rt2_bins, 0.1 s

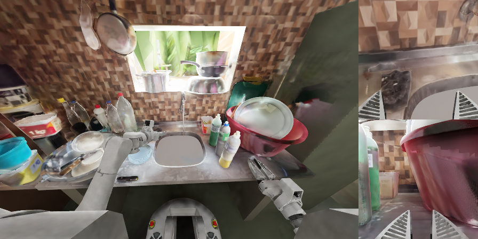R 261 -398 176, 100 4 0, 4 -100 0, 29. L 498 186 212, 86 -14 -49, -16 -99 1, 104. Base. Camera -118 27 679, 87 0 -50, 0 -100 0

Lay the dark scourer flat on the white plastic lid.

0 128 128 128 128 128 128 191 135 139 125 129 131 131 27 128 128 128
